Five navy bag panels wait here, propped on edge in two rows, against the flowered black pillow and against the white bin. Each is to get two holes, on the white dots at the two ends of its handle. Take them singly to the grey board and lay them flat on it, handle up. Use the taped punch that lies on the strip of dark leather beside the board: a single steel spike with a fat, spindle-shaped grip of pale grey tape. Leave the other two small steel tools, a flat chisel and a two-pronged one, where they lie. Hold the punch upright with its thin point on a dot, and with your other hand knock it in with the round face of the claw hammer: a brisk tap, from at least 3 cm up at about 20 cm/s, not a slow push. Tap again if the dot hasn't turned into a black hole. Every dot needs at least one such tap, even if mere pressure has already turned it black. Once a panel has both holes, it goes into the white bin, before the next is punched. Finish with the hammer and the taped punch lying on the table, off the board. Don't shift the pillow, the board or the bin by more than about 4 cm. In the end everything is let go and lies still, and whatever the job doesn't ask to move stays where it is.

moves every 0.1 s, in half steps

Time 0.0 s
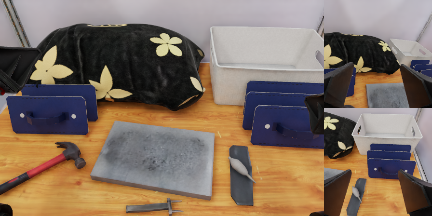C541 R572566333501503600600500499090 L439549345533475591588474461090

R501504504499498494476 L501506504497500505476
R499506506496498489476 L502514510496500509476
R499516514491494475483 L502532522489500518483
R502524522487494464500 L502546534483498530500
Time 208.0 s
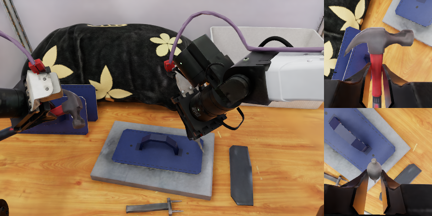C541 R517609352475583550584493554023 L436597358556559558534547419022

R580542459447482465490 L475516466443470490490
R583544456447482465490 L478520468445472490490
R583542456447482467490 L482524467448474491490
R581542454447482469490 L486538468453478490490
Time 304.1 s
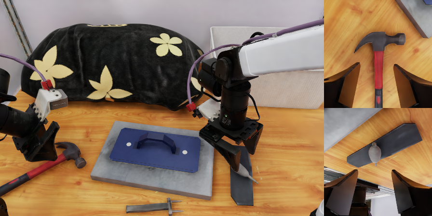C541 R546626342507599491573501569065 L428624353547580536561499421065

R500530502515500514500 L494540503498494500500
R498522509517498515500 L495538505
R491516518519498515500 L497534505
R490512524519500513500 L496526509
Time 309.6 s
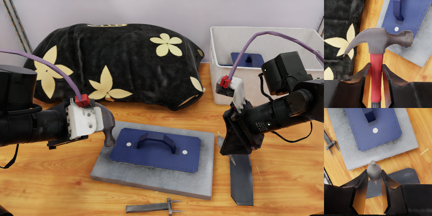C541 R533615346430566528548514586024 L457601352560553559515566426022

R445452533540480550490 L571368556588520490490
R447450530540480550490 L571366554587520488490
R446448528538480550490 L571362552587520486490
R458450524532484539490 L553368545574514482490
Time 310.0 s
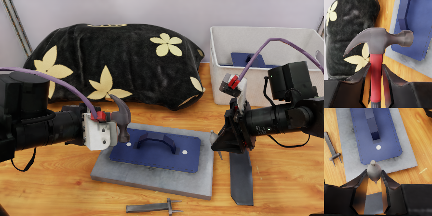C541 R527612348418548531540512591024 L466599355567543560501581441022

R458448524532484539490 L554362541576514480490
R459452522530484541490 L558356538578516479490
R466462516524486532490 L549366532569514479490
R466462516525486534490 L552364529571516479490
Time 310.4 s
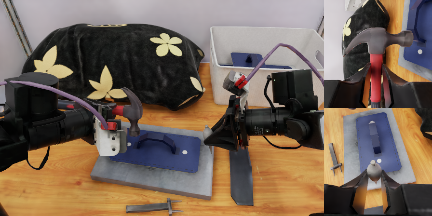C541 R523609350410532530535508593024 L472595358572535560494589456022

R463462519527486534490 L558356528575518478490
R468470514522488529490 L551362523567516477490
R466474512521488527490 L558358518569520477490
R473466509520490521490 L541360513560516473490
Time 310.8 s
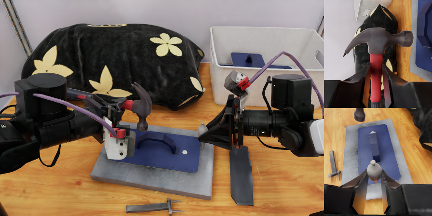C541 R520609352407521530532507595024 L478593360576528559488595470022

R465482511519492517490 L555366510562516472490
R463496507515492514490 L560374505558516473490
R464500505512494512490 L556378504554514472490
R471502507512496508490 L547382503547508471490
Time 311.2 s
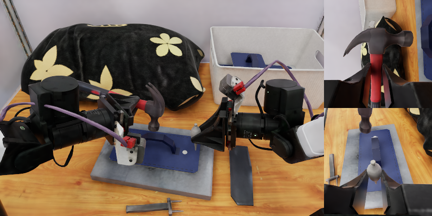C541 R516611352405516527528507596024 L485593360580525554484597479022

R478494512514500508490 L538378505545502467490
R478494512513500506490 L537380503540500466490
R481498510511502504490 L532384506538498466490
R483496509509502504490 L523384512537496467490
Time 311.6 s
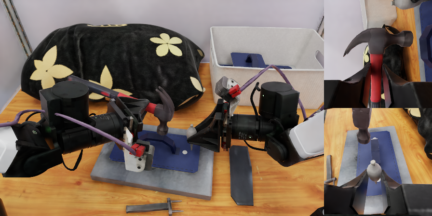C541 R514612353405515526527504596024 L491594358582523552483597483022

R487496506509502504490 L517380515536494465490
R487498506507502505490 L517380515534494465490
R487500505507502505490 L519380513534494465490
R485500505505500503490 L523384512532496466490
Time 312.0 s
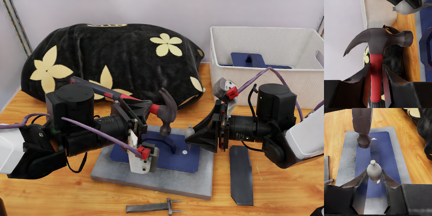C541 R513613354405514527528504596024 L493595358582523553483597484022

R489496504505500503490 L519382513532496466490
R491492504507500503490 L513378516532496466490
R491490506507502505490 L509372517532496464490
R491490506507502505490 L509370517534496463490
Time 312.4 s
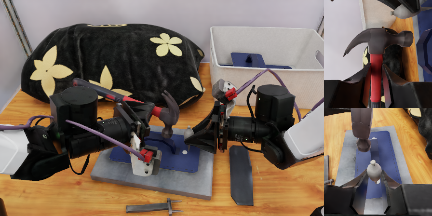C541 R512614354405514527528504596024 L493596358582524552482597484022

R491490504507500505490 L509370517532496464490
R494492503505500503490 L509372517532496464490
R496492503 L509376515530496464490
R498496500 L508384513528498466490
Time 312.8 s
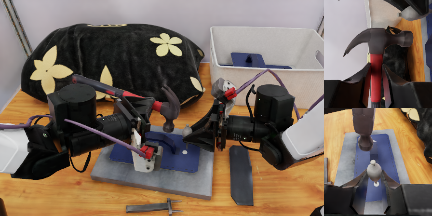C541 R512613355405512527528502596024 L494593359582519554485598487022

L506398509525498471490
L503420504520500476490
L498444500513500481490
L498466500508500488490
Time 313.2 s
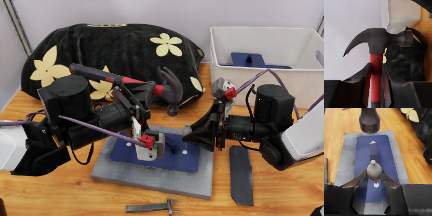C541 R511612355405511527528501596024 L495582360583505556496600497022

L500482500503500493490
L500494500
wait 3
R500504500498502500490 L504504499
R500506502498506500490 L506504499
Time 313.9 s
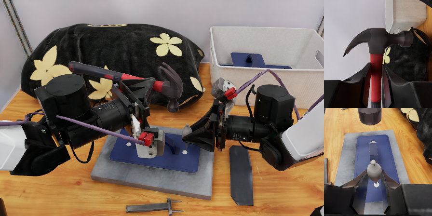C541 R511613354405511528528502596024 L495580360583503556498600498022

R498512502496512501490 L514506499
R495512507498516500490 L522508498
R496508509498516502490 L530512496
R497504515503514504490 L532520498
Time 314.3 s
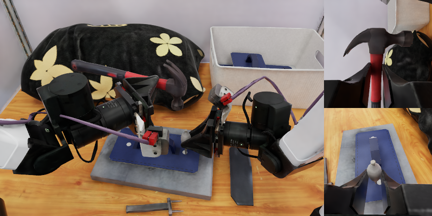C541 R511616353406514531533506594024 L497578359583501555499600500022

R499500516503514504490 L527524501
R499494514505510503490 L519524503
R500498510505508503490 L517520503
R502502510504506501490 L519518503
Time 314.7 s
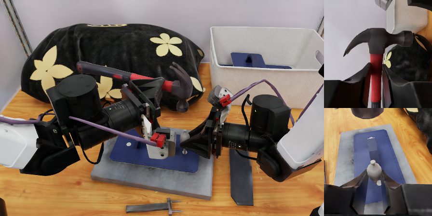C541 R510617354407513535536506593024 L500579359583501555499600499022

R502504510504506501490 L521520502
R502506510504506499490 L519522503
R504508511 L514522501
R504508511 L511520502
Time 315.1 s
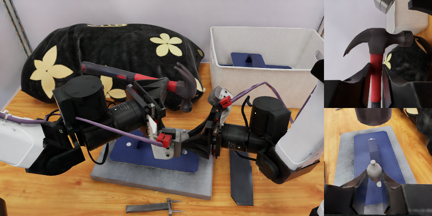C541 R510617354407511535535505593024 L502579359583501556499600499022

R506508511500506498490 L509518502
R506508511500506498490 L509520502
R506508511500506498490 L506520501
R506508509500506498490 L506522501
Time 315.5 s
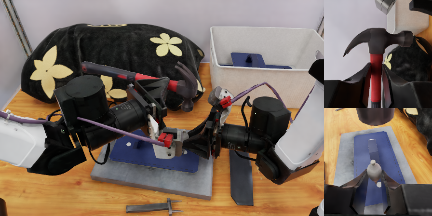C541 R510617354407511535535505593024 L503580359583501556499600499022

R506508509 L506520501
R505508507 L504514499
R503508507 L500508500
R503508507
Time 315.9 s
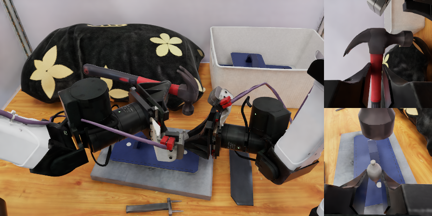C541 R510617354407510535535505593024 L503582359583503556497600498022

R505508507
R505508507
R505498507
R505488507
R505478505
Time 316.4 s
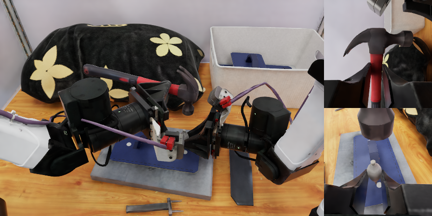C541 R510617354407511536536505593024 L503582359583503556498600498022

R505470505
R500470502
R496470501504496501490
R492470499507492503490
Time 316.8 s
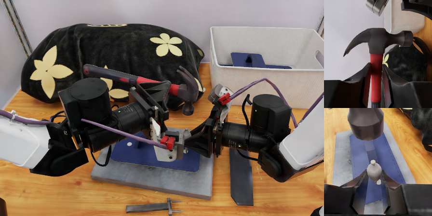C541 R511617355409515540541507591024 L503582359583503556498600498022

R491470498507490505490
R489470498507490505490
R489470498507490505490
R492470499509492504490
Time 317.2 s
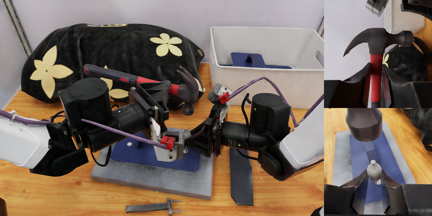C541 R511617355409516539541507591024 L503582359583503556498600498022

R492472499509492506490
R493478497507494505490
R496486499505496503490
R498488500
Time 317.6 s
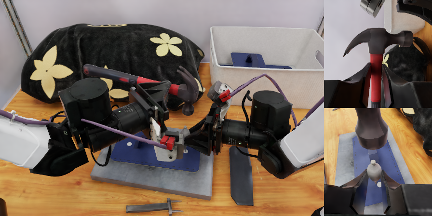C541 R510615355408514537538506592024 L503582359583503556498600498022

R498490502
R499494504
R501496504
R501496504
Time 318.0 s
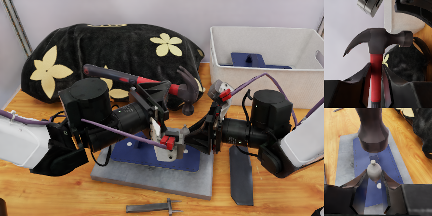C541 R510614355408513537537505593024 L503582359583503556498600498022

hold
hold
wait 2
R500504502 L500502500
R503508504
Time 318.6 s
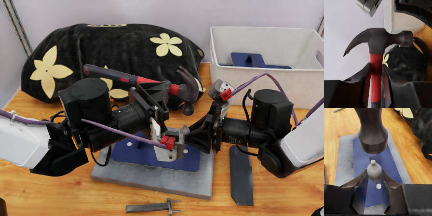C541 R510613355408512537538504593024 L503582359583503556498600498022

R503514506
R503520507 L500502502
R503524506
R502524502
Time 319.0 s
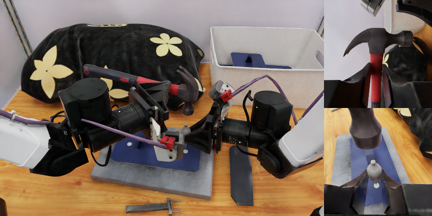C541 R511615356408512538539505592024 L503582359583503556498600498022

R500522500 L502504502
R498520498 L502504502
R499520496 L502504502
R499516496 L502506502
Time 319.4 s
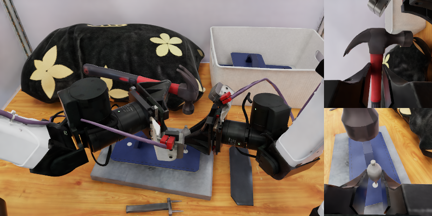C541 R511616357408512538539504592024 L503581359583502556498600499022

R499514496 L502508502
R499514494 L502510502
R501514494 L502510502
R501514494 L502510502
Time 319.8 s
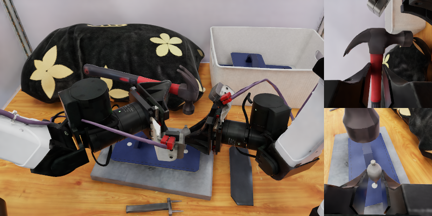C541 R511616357408511538539504592024 L504581359583502556498600499022

R501514494 L502506500
R501514494
R499510494
R501510494
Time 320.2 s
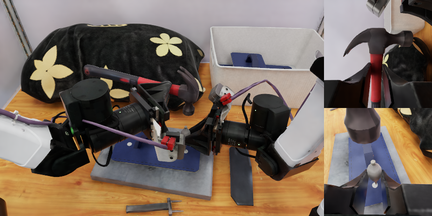C541 R511617357408511537538504592024 L504582359583503556498600498022

R501510494
R501508496
R501508496
R501508496
R501508496
R501508496
R501508496
R501508496
R501508496
R501508496
R501508496
R501508496
R501508496
R501508496
R501508496
R501508496
R501508496
R501506496 L500518502
R501506496 L501536504
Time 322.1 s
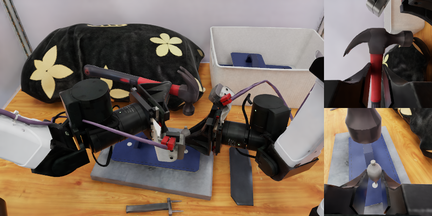C541 R511617357408511537538503592024 L504583359583503556498600498022

R502506498 L501566504
R502506498 L498588500
R500506498 L496594499
R499506496 L493524497505500493490
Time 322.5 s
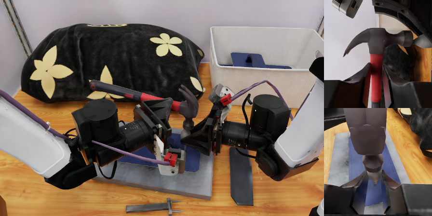C541 R511617357408511537538503592024 L505594360583505556496600497022

R500506498 L493472497505500493490
R502506498 L491454496
R502506500 L491450496
R502486498 L496426499
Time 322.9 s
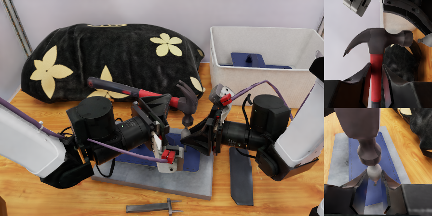C541 R511617357408511537538503592024 L504591359583503556498600498022

R500466498 L500410502
R500466498 L505428503
R498470502 L503444504
R496470511509500504490 L503478504
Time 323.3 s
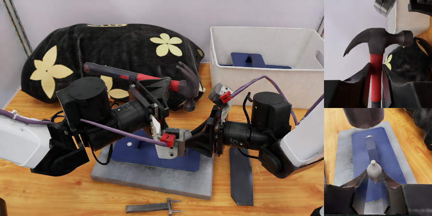C541 R512617355408516536538509592024 L504580359583500556500600500022

R495468515513500506490 L502504502497500507490
R495468515513500506490
R495468515513500506490 L502490502
R495468515513500506490 L503482504
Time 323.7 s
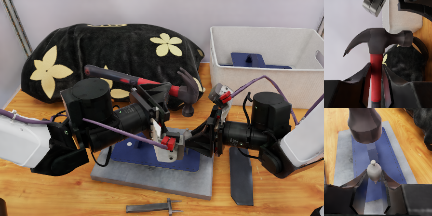C541 R512617355408516536538509592024 L504583359583505556496600497022

R495468515513500506490 L503478504
R494468513511500506490 L502476502503500495490
R494470513511500506490 L500480500
R494470513511500506490 L498488500
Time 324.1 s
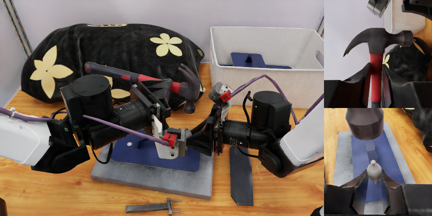C541 R512616355408515537538508592024 L504580360583503556497600498022

R496474511511500504490 L498494500
R497482507507500503490
R498492502
hold
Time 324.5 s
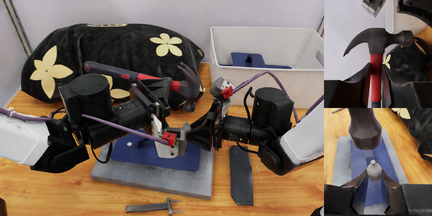C541 R511613357408512537538504592024 L504580360583503556498600498022

R502504498
R502506498
R502506498
R500506498
R499506496
R500506498
R502506498
R502506498
R500504498
R500504498
R497502493498504498490 L498500500
R494498487498510498490 L492500501
R481490475498524498490 L480498504500504500490
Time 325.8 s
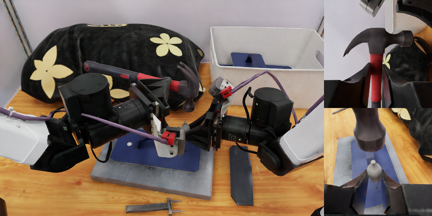C541 R510612356408511537538504592024 L504580360583503556498600498022

R473484462498536498490 L468496504
R464486470498548498490 L448498506500508500490
R462494491496560499490 L434508504498512502490
R461510521493570497490 L421530502495516507490
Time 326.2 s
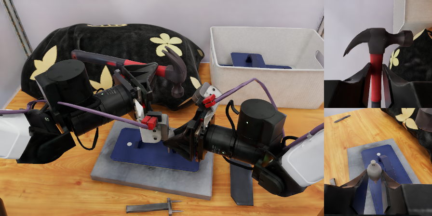C541 R499607346413509548548502588024 L495572364583496556503600502022

R463520540491576496490 L417550501492518512490
R483514552493564495490 L451560491490520512490
R478498559500566500490 L459566487488522512490
R471492554502566502490 L459570485488524512490
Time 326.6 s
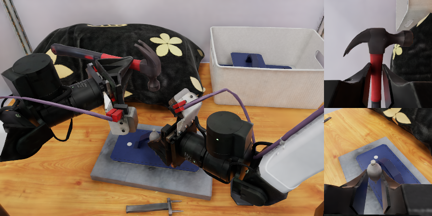C541 R491610349427513567568503573024 L483571367585496552503600504022

R452496548500568500490 L445572488488524510490
R442496537500566500490 L434568494487520508490
R459500550500564500490 L448566491487520508490
R478510555500558498490 L468564482487524506490
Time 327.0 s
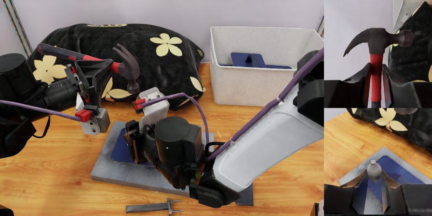C541 R477608353444511582583503556024 L471574370587497550501600503022

R497522547499546494490 L483560477487522506490
R506524542499534494490 L492556477489518504490
R507520535499526494490 L496554480489514504490
R502518534499520496490 L495556485487510505490
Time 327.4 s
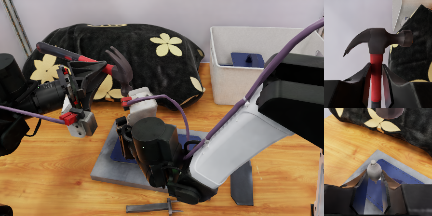C541 R475610358455512589589502545024 L468574368590497543501600504022

R501516528499516496490 L494558489485508505490
R503516528499514496490 L493562493483506505490
R509514525499512496490 L495562495482504503490
R507514525499512496490 L497562494482502503490
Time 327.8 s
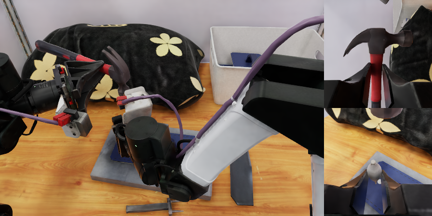C541 R473611360457512590590502543024 L467574368591496541501600506022

R507514525499510496490 L497564496482502503490
R505514526499510496490 L495568497480502504490
R508512523499510496490 L494570499478500504490
R507510517499508496490 L496570499476500504490
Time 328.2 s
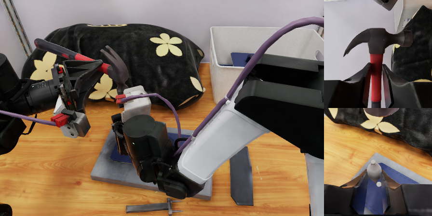C541 R473612363459512590591502541024 L466573368592495540502600508022

R508508513499508496490 L500570498476500504490
R508508511499508496490 L500570498476500504490
R508510511499508496490 L500570498476498504490
R510510510499508496490 L500568498476498504490
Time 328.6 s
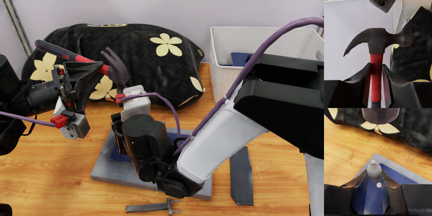C541 R473612363459512591591502541024 L466575367592497540501600506022

R510510508499506496490 L500562500478498504490
R509508506499506496490 L500544502484498503490
R505502505 L500522502490500502490
L500508500
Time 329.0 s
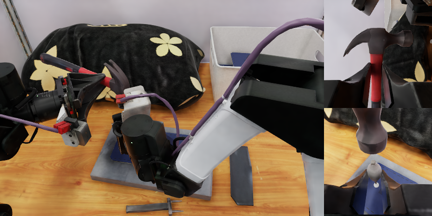C541 R474613364462513592592501538023 L466582367592501540500600498022

hold
hold
hold
L500496500
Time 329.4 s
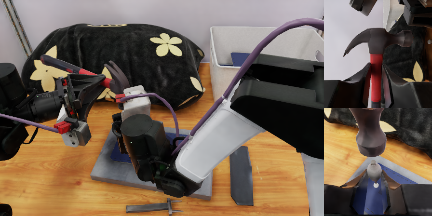C541 R474613364463513592593501538023 L466583367592502540499600497022

L500496500
R500504500 L500496500
R500506500 L498496502
R498512502 L498496502
R498516502 L497496505
R499512504 L497496505
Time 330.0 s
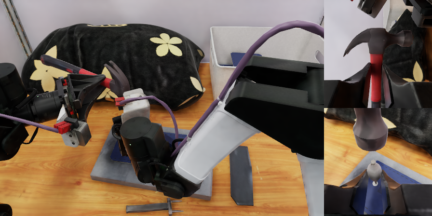C541 R474616364463515592593499538023 L466583367592502540499600497022

R496508503 L495496505
R494502503503498507490 L495498507
R494502503503498507490 L495496507
R496504501503498506490 L497496507
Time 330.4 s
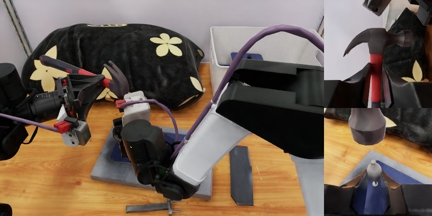C541 R474617365463513592593500537023 L466583368591502541499600496022

R498506500 L497494505
R498506498 L499494504
R500506498 L499492504
R500506498 L500492502
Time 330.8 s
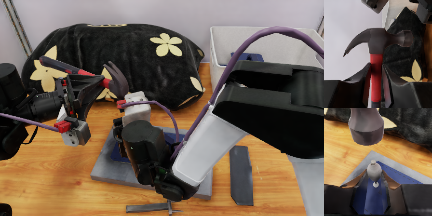C541 R474617365463512592593501537023 L465584368591503541499600495022

R500506498 L500490502
R500508498 L502488500506502499490
R500506498 L502488500
R502506498 L502490502
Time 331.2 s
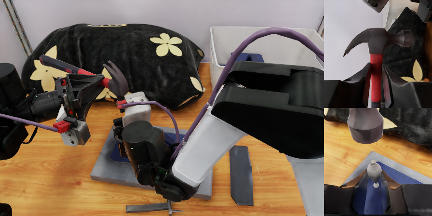C541 R474617365463511592593502537023 L465583368591502540499600497022

R502506498 L500494502
R502506498 L500496502
R502506498
R504506497 L500496502
R504506497 L500496502
R504506497 L500496502
